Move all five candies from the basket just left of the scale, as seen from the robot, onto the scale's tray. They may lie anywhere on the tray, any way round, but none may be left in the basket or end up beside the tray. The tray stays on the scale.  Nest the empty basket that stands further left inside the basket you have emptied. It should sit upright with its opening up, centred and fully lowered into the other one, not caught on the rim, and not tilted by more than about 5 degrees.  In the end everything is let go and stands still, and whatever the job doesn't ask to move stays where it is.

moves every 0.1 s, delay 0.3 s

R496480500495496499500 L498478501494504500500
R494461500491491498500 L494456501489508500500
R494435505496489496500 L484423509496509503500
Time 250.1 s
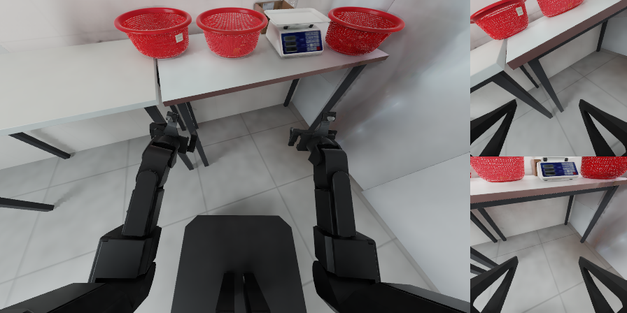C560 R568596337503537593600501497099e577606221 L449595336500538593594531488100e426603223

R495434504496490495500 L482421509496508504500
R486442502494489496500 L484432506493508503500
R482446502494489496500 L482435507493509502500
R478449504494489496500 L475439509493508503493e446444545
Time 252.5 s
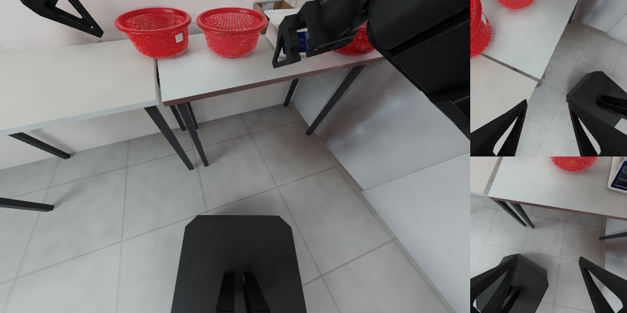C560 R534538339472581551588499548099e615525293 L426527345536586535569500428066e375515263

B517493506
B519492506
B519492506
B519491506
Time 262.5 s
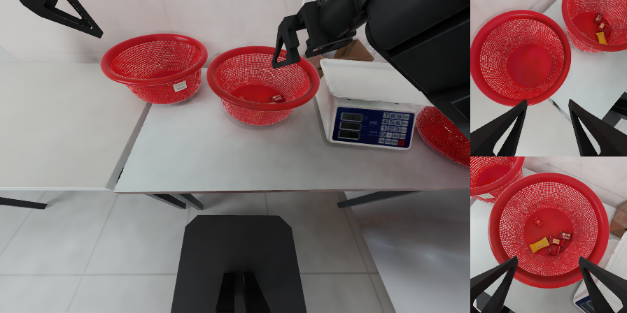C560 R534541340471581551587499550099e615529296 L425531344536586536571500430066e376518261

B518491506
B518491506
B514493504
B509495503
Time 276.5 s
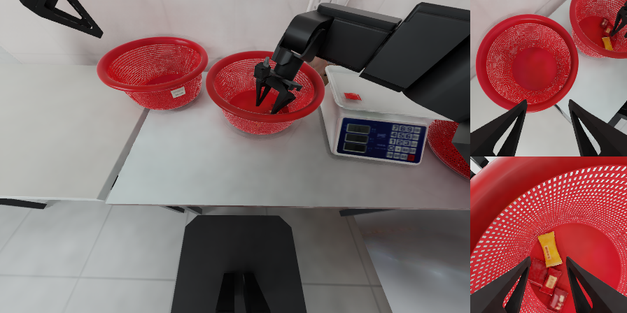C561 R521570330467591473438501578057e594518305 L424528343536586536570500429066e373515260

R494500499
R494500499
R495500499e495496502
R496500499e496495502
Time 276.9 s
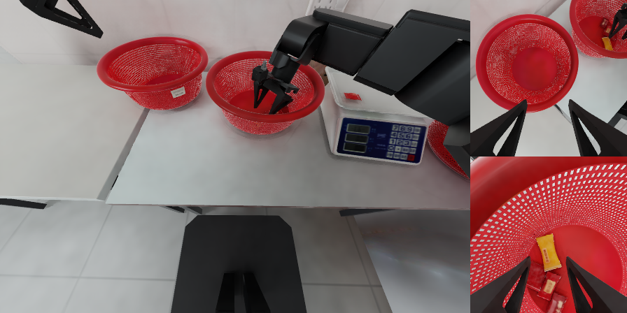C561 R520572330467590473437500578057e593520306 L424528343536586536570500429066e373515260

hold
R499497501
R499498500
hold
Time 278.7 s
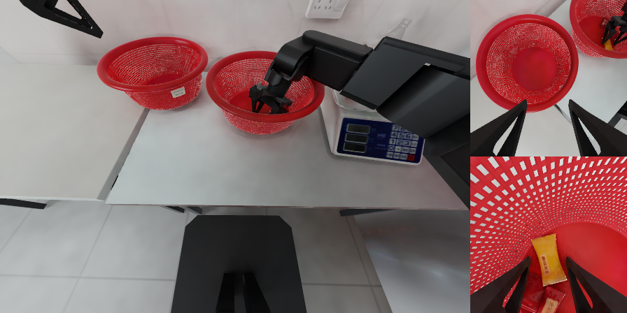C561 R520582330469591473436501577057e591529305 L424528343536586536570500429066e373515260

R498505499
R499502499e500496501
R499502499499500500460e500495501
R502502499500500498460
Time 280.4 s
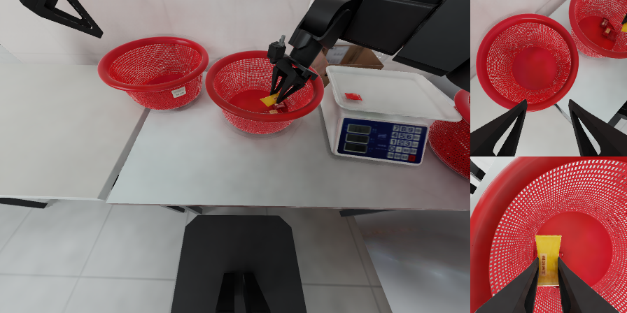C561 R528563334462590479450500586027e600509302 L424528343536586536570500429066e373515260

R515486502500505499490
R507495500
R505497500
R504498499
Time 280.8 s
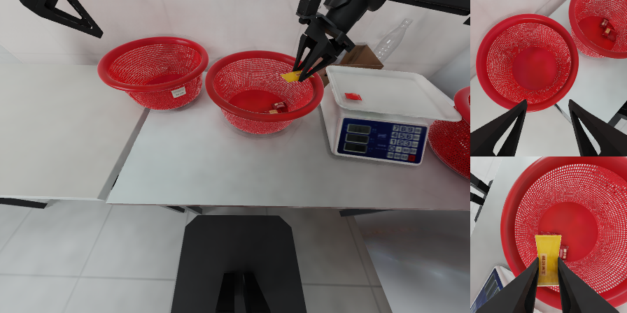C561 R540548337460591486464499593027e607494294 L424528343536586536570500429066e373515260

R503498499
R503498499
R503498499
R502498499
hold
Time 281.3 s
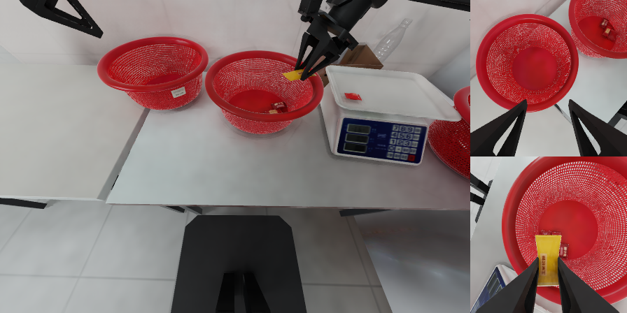C561 R540548337461591486466500594027e607493294 L424528343536586536570500429066e373515260

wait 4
R514500505500506500490
R528501509500511500490
R534501510500512500490
R534501511500513500490
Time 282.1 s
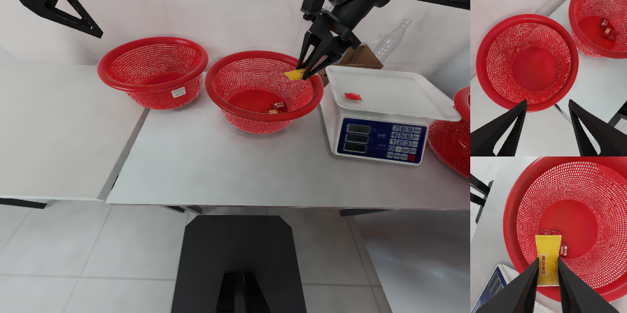C561 R541547337460591486466500594027e608493293 L424528343536586536570500429066e373515260

R534501513500514500490
R535501513500513500490
R536502514500514500490
R536502514501515500490
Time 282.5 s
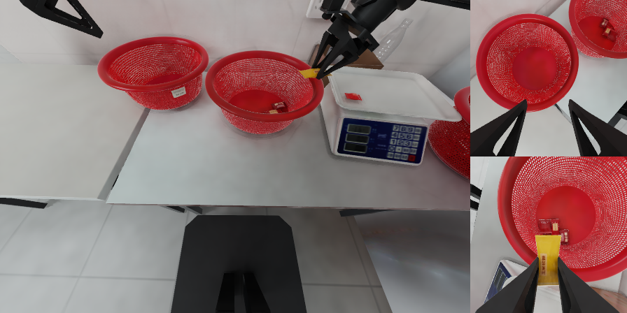C561 R553548340458591492482500598027e615494288 L424528343536586536570500429066e373515260

R533502512501514500490
R534503512500514500490
R535505513500514499490
R533506512500512499490
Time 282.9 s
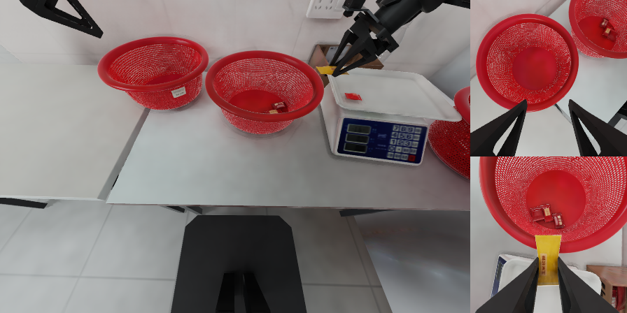C561 R566548344457590500501500600027e620495283 L424528343536586536570500429066e373515260

R535508511500512499490
R537510512499514499490
R538512512499514500490e508514494
R530518509499511500490e507517497
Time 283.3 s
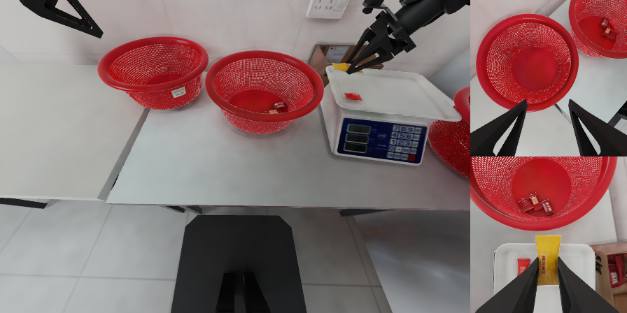C561 R577548348457590507515499599027e624495279 L424528343536586536570500429066e373515260

R519523507500508501490
R508516505500503501490
R504511503
R502505504501502500520
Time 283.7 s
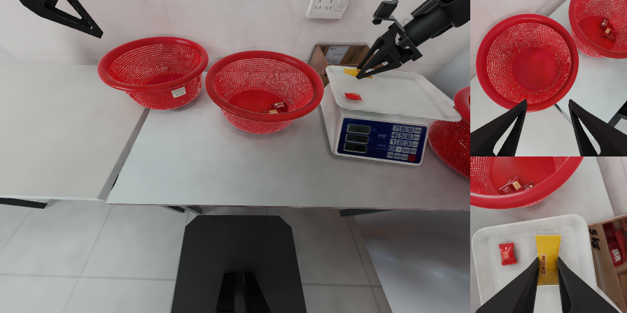C561 R590554351460591513531500595027e627499276 L424528343536586536570500429066e373515260

R501503503500501500520
R501501501500500500518
hold
hold
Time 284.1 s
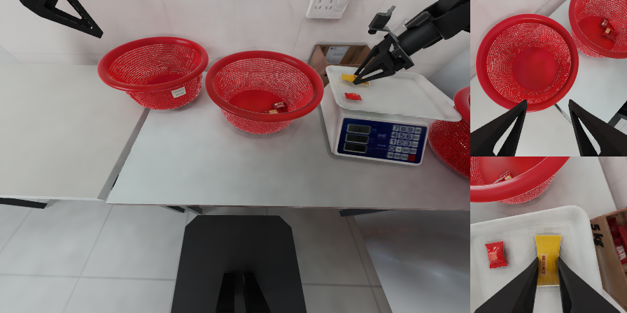C561 R592558352461591514534500594036e628502276 L424528343536586536570500429066e373515260

hold
hold
R495487500499502499500
R490471498498504498500
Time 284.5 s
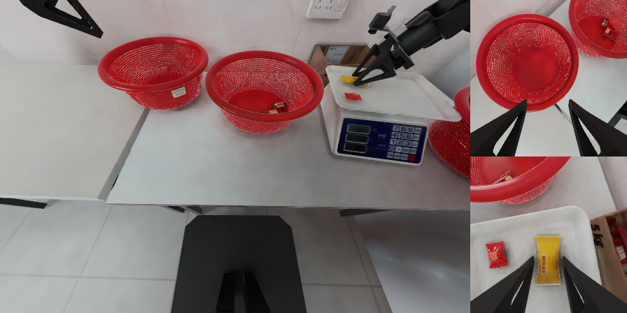C561 R592558352460591514534500594046e628502276 L424528343536586536570500429066e373515260

R476468494497506496500
R467480488495508494500
R467493483494504495500
R466496482494504495500
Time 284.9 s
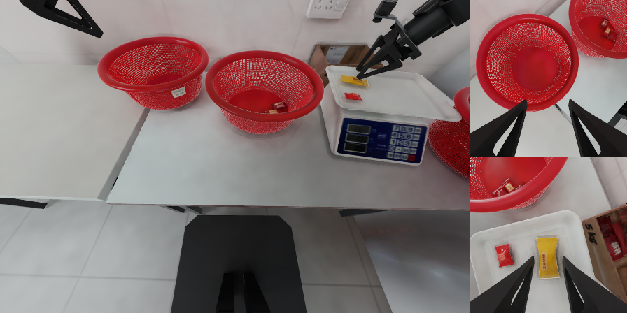C561 R591554353462591515539502592046e628500276 L424528343536586536570500429066e373515260

R465493485493507494500
R461492484494504494500
R457495485494505493508
R456498483492507493508
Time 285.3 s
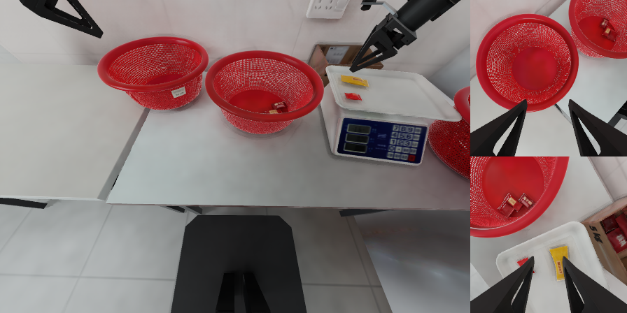C561 R581547349472595513557506582046e627494275 L424528343536586536570500429066e373515260

R466499486494502494505e479475512
R466500487495503494508e475473513
R468500487494510491507
R467502485494504494500
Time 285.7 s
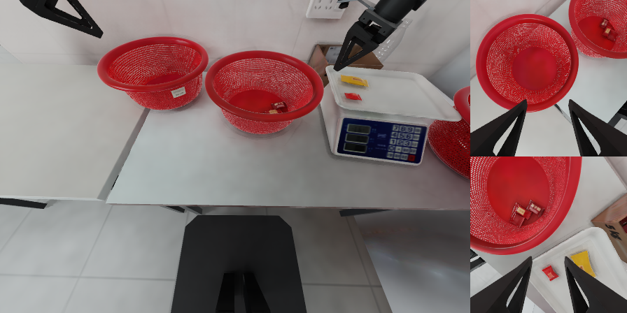C561 R567546345480598507568509572053e622489278 L424528343536586536570500429066e373515260

R466508484493504493507
R469511487491511492507
R473508488494504494505
R475514489495503494500
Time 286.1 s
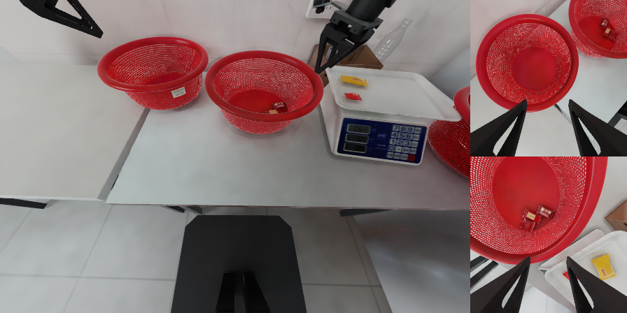C561 R556546342488599502579508561060e613481283 L424528342536586536570500429066e373515260

R479522489492510493500
R478521490493506493500
R480527490493505493500
R485528492493509494500
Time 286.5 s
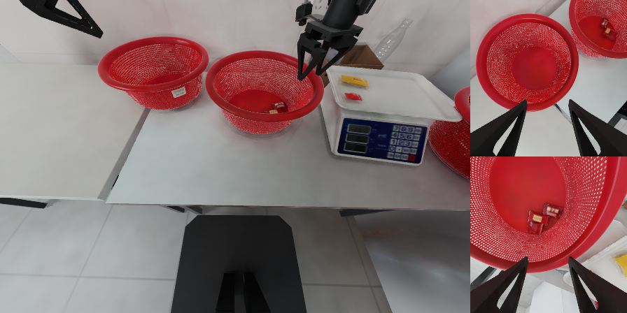C561 R547550339495600494588507547065e604479289 L424528343536586536570500429066e373515260

R485530492493507494500e480519520
R491519495496503496500e489516513
R492514498498502499500
R492509500499503498500
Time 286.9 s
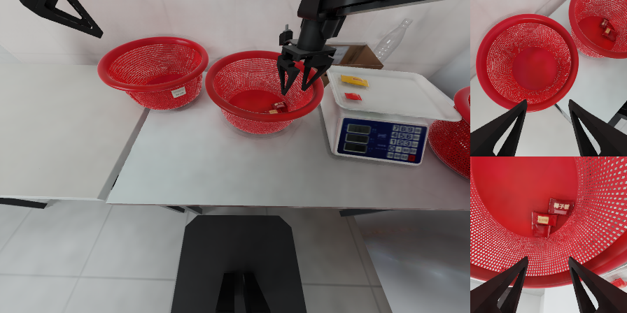C561 R541560335502599485593503535065e595482296 L424528343536586536570500429066e373515260

R490510500499502498500
R491512498498501498500
R494510498498502499500
R495508499498502499500e495509505
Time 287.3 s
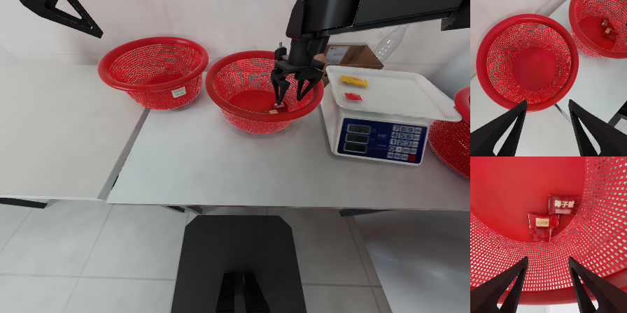C561 R539566334505598482595501530065e592486300 L424528343536586536570500429066e373515260

R495508498498501499500
R493508499499501499500
R493506499
R493504500
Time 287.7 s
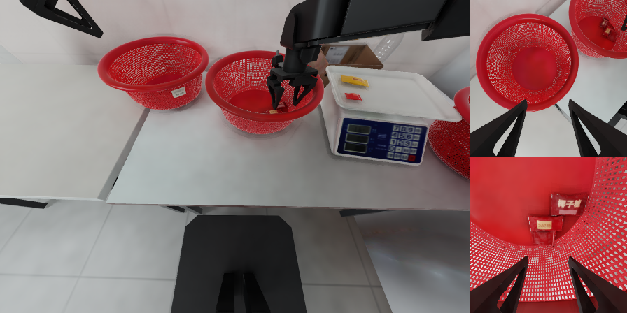C561 R538569333506598479596500527065e590489302 L424528343536586536570500429066e373515260

R495502500
R496500500
R496500500
R496500500
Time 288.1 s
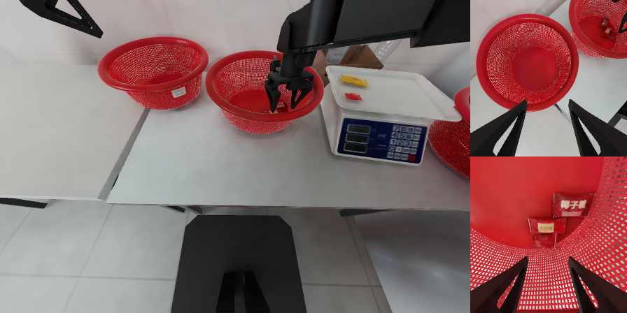C561 R537572333506597478597500526065e589491303 L424528343536586536570500429066e373515260

R496500500
R497500500
hold
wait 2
R496513502
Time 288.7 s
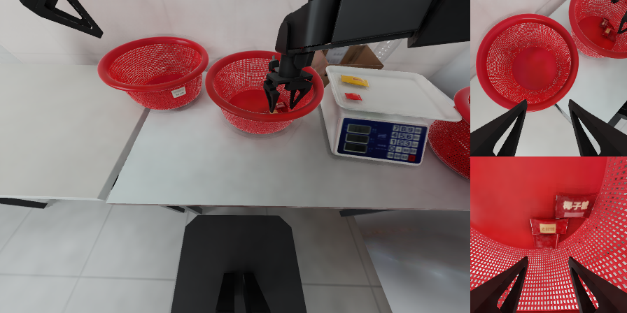C561 R536572333507597478596499526065e588492304 L424528343536586536570500429066e373515260

R492527503
R494529499
R498521499
R503512501
R503510502e501511502
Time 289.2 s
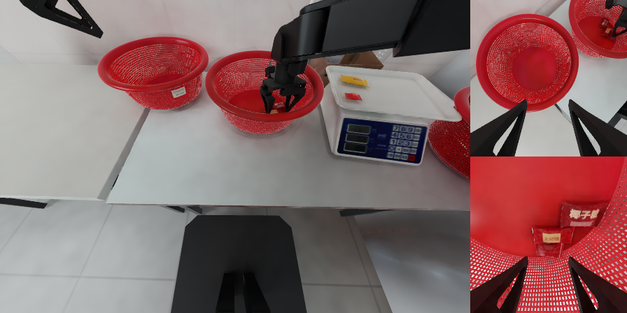C561 R534576334506597478597500526065e587494305 L424528343536586536570500429066e373515260

R502511499e501512502
R500510498
R502504498
R502501498
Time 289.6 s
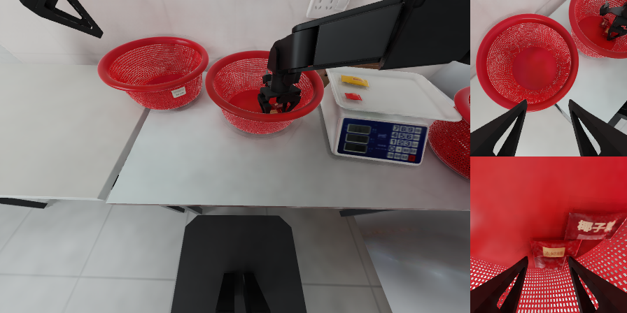C561 R534583334507597479596499527065e586499307 L424528343536586536570500429066e373515260

R502501498499501499495
R502501498499501499495
R502502499499500499495
R501502499499500500495
R502502499499500500495
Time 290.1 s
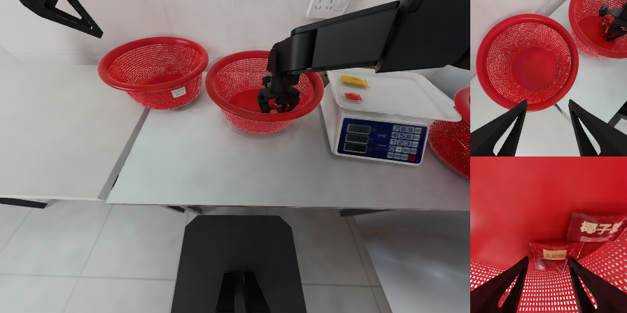C561 R534584334506597478597499526062e586501307 L424528343536586536570500429066e373515260

R502501499500500499495
R502501499500500500495
R500500499500500500495
R501500499499500500495
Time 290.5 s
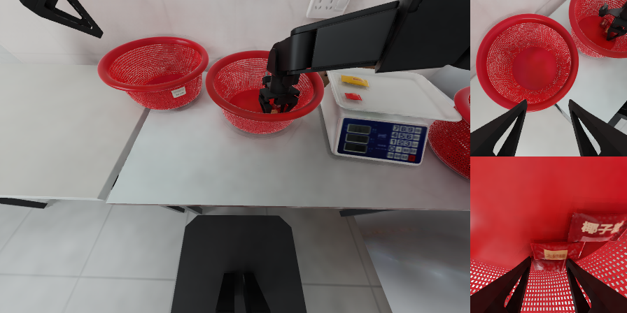C561 R534584334506597478597500526055e586501307 L424528343536586536570500429066e373515260

R501500499499500500495
R501500500500500500495
R501486500500500500508
R501471500
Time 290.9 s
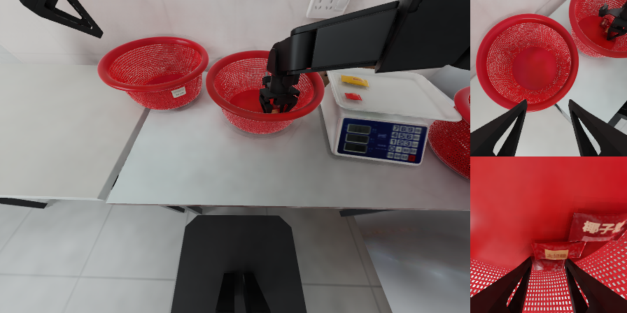C561 R534584334506597478597500526052e586500307 L424528343536586536570500429066e373515260

R505454503502497500500
R510445503503494500500
R515444502502493501500
R516447501502493501500
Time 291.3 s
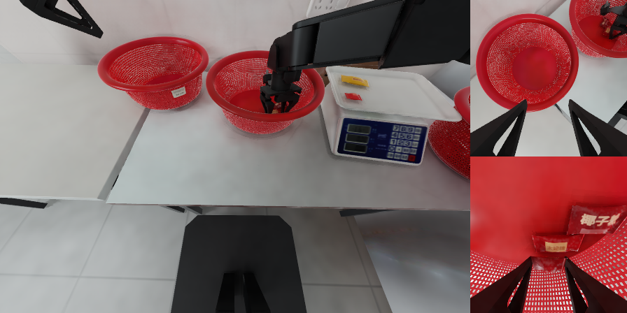C561 R534581333507597475597499525051e586499307 L424528343536586536570500429066e373515260

R514452502502494500500
R512455501502494500500e505466481
R508468502502497500500e501472485
R510478503502500499500
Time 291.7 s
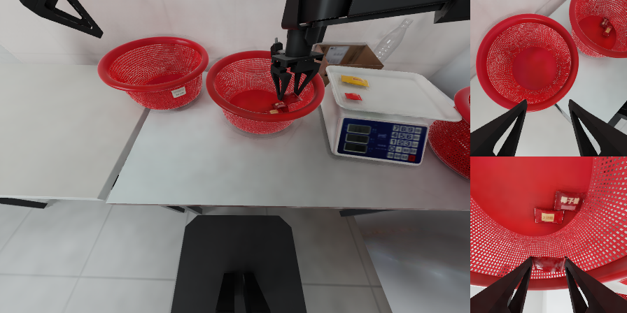C561 R538559334509597476594500535051e590484300 L424528343536586536570500429066e373515260

R507491501
R506496501
R505497502
R505497502
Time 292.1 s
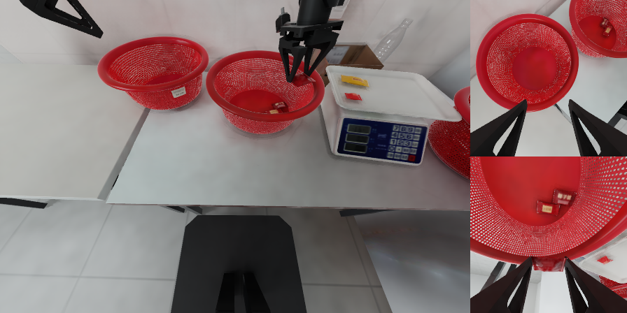C561 R539548333509597478591500541051e591476295 L424528343536586536570500429066e373515260

R505497501
R505497501
R504497502
R502497501
R501498501
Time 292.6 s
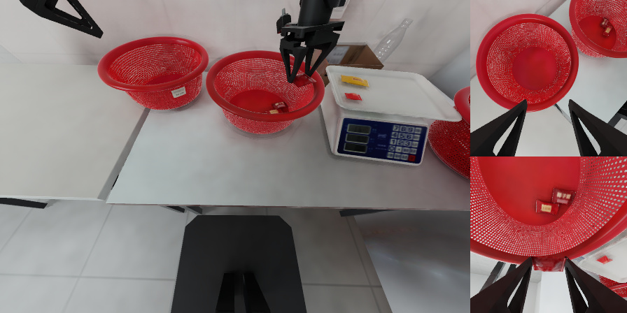C561 R540548333509597478591500541051e591476295 L424528343536586536570500429066e373515260

hold
hold
hold
hold
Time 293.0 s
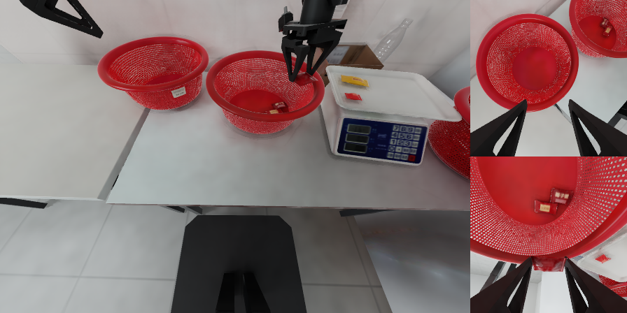C561 R541547334509597478592500540051e593476294 L424528343536586536570500429066e373515260

R515500500500497500500
R530500499500495500500
R537501499501497500500
R535501498500496499500
R532503494499494499500
R533503495500494499500
R535503496500495500500
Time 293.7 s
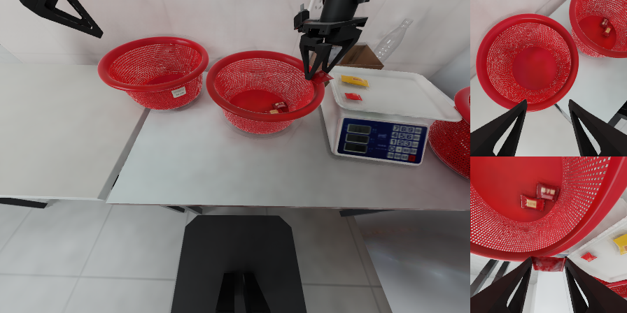C561 R551547335510597480590500544052e599475291 L424528343536586536570500429066e373515260

R535503496499495500500
R534502497500495499500
R535502499500496499500
R536502499500496500500
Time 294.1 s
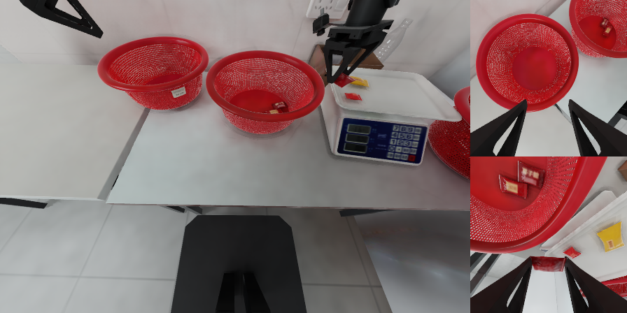C561 R566548334512597480585501553052e607475284 L424528343536586536570500429066e373515260

R536502501501496499500
R536503500500496500500
R536504500500496500500
R537504500501497499500
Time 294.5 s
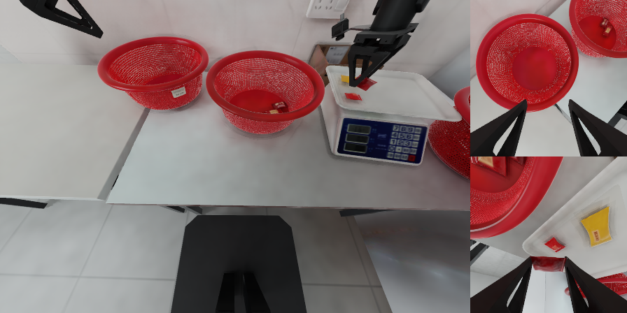C561 R580549333514597481580500560052e614475279 L424528343536586536570500429066e373515260

R536505500500497500500
R535506500500496500500
R536506501501497499500
R527514500500499500500
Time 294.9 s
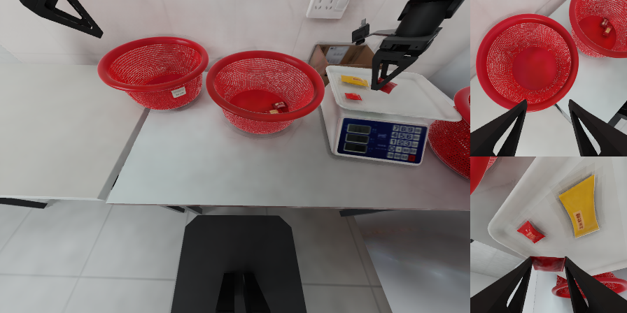C561 R593550333516597482575500566052e619477274 L424528343536586536570500429066e373515260

R519520500500499500500
R509521499e509521502
R503516498e509520501
R496508501500500503520
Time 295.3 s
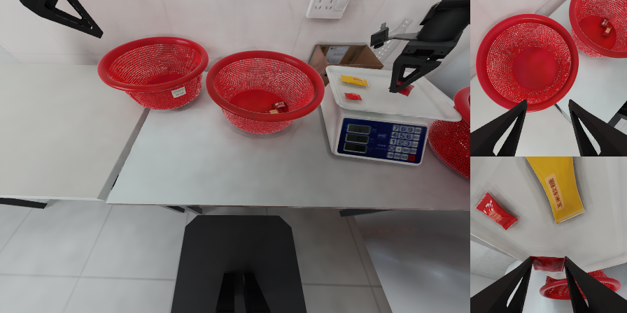C561 R606552333517597485572499570052e624480271 L424528343536586536570500429066e373515260

R496500503500499501520
R496499503501500501512
R496499503
R495499502
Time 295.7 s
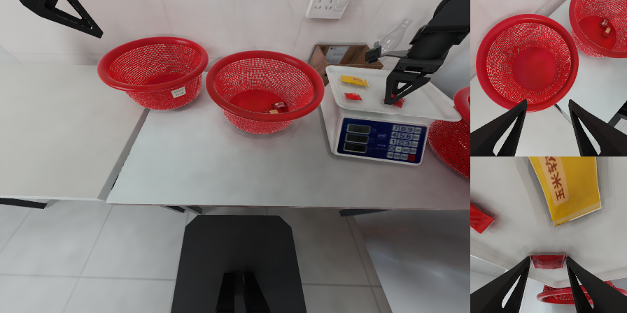C561 R610559332517597482571500570064e626486271 L424528343536586536570500429066e373515260

R495500501
R496499501
R490486502500497500500
R485471502500495501500
R474470506501490500500
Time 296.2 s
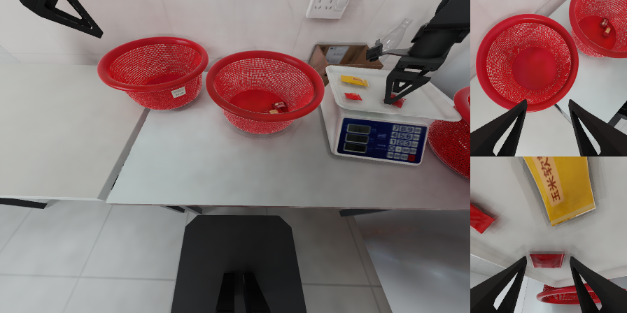C561 R610558332517597483571500570070e626485271 L424528343536586536570500429066e373515260

R468482506501487500500
R462494502499486502500
R474498500499491502500
R472496502500491502500
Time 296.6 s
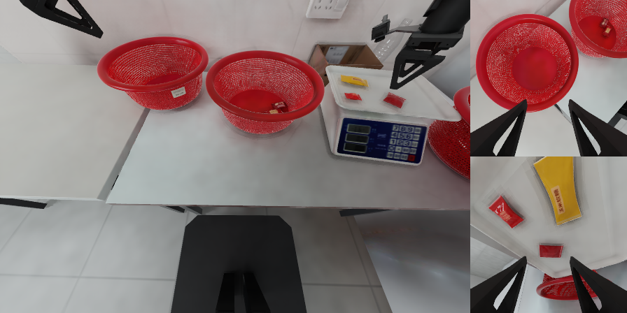C561 R603549334516598486566500575070e623479271 L424528343536586536570500429066e373515260

R467497502500489502500
R458495503500486502500e488500514
R469497501499489501500e492502511
R471501500499490502495
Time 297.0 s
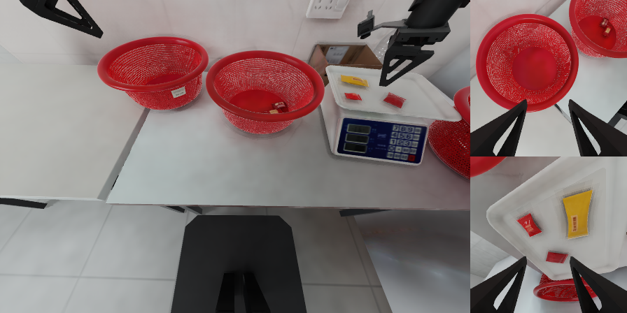C561 R594547335515598488556501583070e619477274 L424528343536586536570500429066e373515260

R467500502500488502495
R459499503500485503500
R458500502500485503495
R459502502500487503495
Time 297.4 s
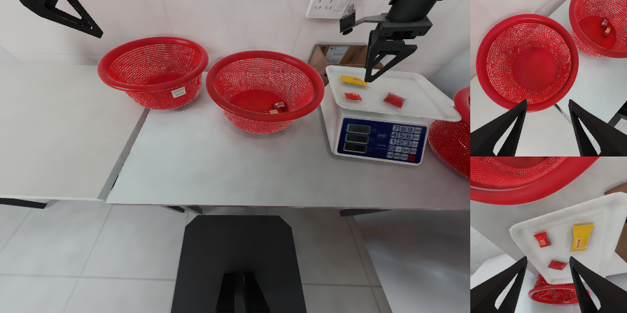C561 R582545337514599491544502590067e615477279 L424528343536586536570500429066e373515260

R459503502500486502500
R473502501499490501500
R474505502500491501495e481495512
R469508503500489502495e478497514
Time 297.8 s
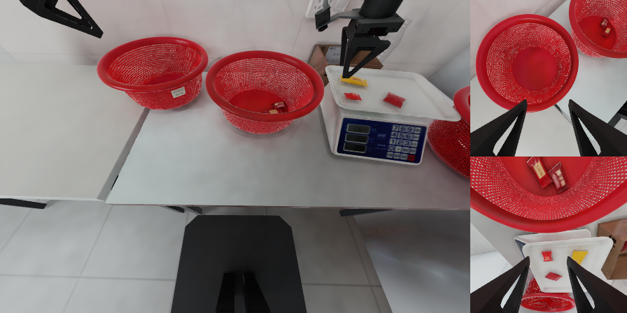C561 R569545338511599494528502596060e609476284 L424528343536586536570500429066e373515260

R466507504500487500495
R468515505500487501500
R471521505501487503500
R472519504500488503500
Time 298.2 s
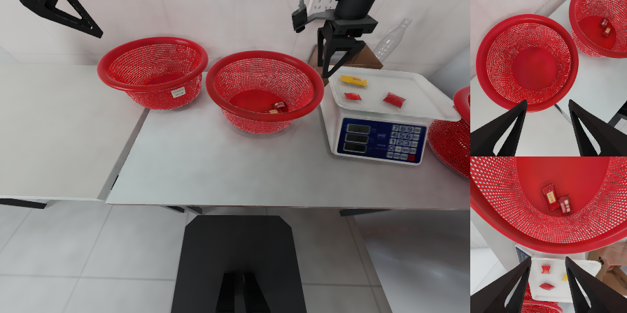C561 R555545339508600496512503599055e602475288 L424528343536586536570500429066e373515260

R474522503500488502500
R476527505501488502500
R478529501499489503500
R485520501499493502500
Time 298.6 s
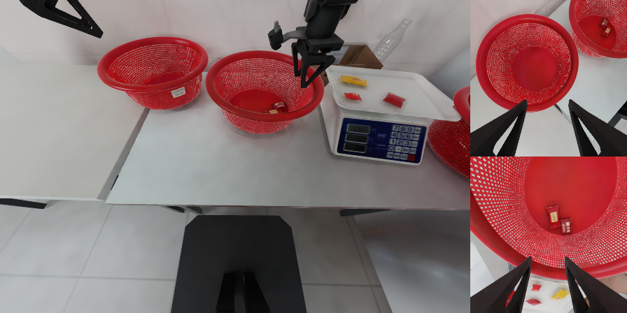C561 R543553340505600499491502600053e595480296 L424528343536586536570500429066e373515260

R488514502500495501500
R490514503501495501500
R489515500500496501500
R491515500499497501500
